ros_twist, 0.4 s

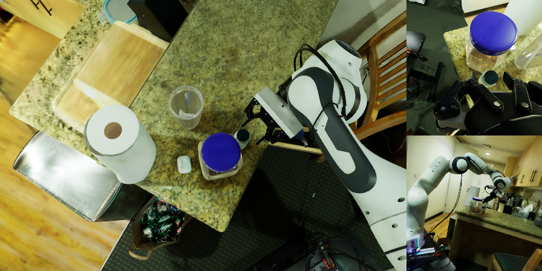R 650 -37 158, -4 59 -81, 99 15 6, 62. Camera 520 203 997, 22 -13 -97, -49 -87 0

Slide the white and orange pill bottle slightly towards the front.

twist: {linear: {x: 0.022, y: -0.011, z: -0.022}, angular: {x: 0.05, y: 0.07, z: -0.10}}
gripper: {position: 0.062}
